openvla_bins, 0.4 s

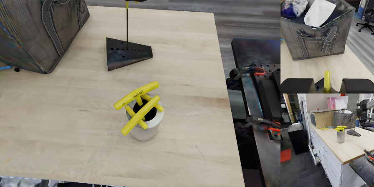R -34 -290 506, -81 -17 57, 46 -78 42, 10. Camera 574, 1 -46 -89

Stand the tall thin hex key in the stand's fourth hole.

127 131 135 127 132 128 0
